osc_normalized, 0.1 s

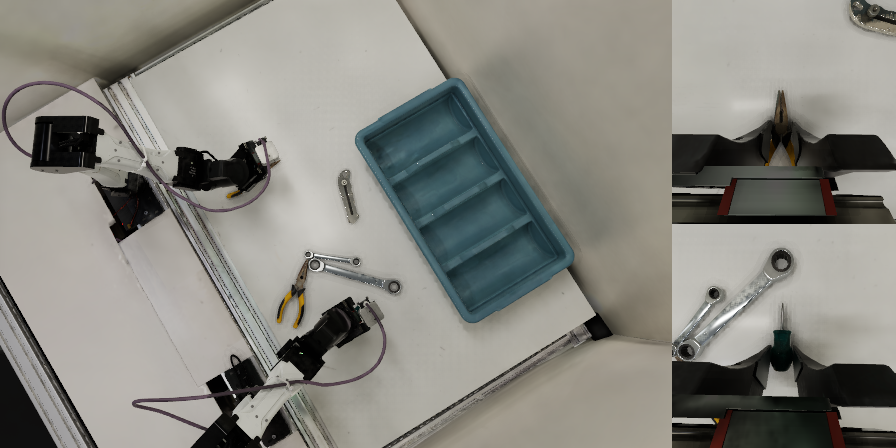R 295 -249 24, 69 1 -73, 2 -100 1, 34. L 291 176 19, 72 -2 -69, -3 -100 0, 34. Camera 294 -176 1340, 6 10 -99, 85 -52 0

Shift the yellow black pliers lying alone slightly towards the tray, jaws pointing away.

[0.000, 0.000, 0.000, 0.000, 0.000, 0.000, 1.00, 0.000, 0.000, 0.000, 0.000, 0.000, 0.000, 1.00]
